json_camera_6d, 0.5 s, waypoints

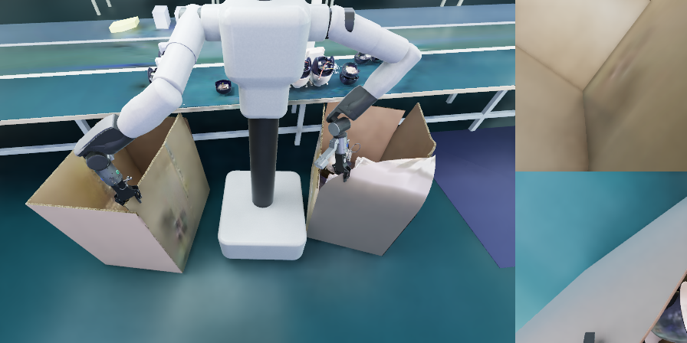R 395 30 1168, 22 85 48, -49 -33 81, 26. L -486 122 986, 15 67 72, 84 -47 26, 29. Camera 748, -1 -66 -75
{"right": {"position": [0.395, 0.030, 1.168], "rotation": [-0.841, 0.417, -0.343, -0.492, -0.329, 0.806], "gripper": 0.026}, "left": {"position": [-0.486, 0.122, 0.986], "rotation": [-0.514, -0.574, 0.638, 0.845, -0.467, 0.260], "gripper": 0.029}}

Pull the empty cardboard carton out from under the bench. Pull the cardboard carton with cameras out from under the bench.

{"right": {"position": [0.394, 0.034, 1.162], "rotation": [-0.842, 0.411, -0.350, -0.492, -0.318, 0.810], "gripper": 0.014}, "left": {"position": [-0.486, 0.122, 0.986], "rotation": [-0.514, -0.574, 0.638, 0.845, -0.467, 0.260], "gripper": 0.016}}
